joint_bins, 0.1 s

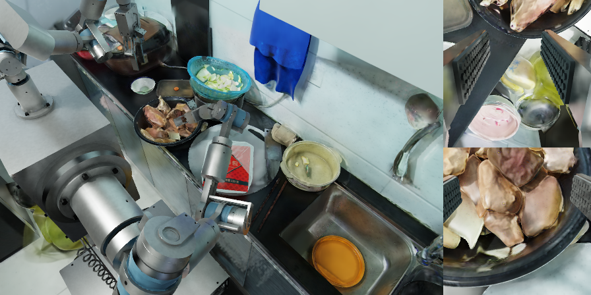R joints 144 -104 -118 -58 49 77 -47, 460 187 114, 12 72 -68, 99 -14 3, 84. L joints -150 -70 120 -112 -73 143 -11, 401 379 297, 0 0 -100, -84 -54 0, 42. Camera -21 -562 979, 43 47 -77, 74 -67 1

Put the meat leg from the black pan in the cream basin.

126 122 121 129 134 119 128 234 128 128 128 128 128 128 128 119
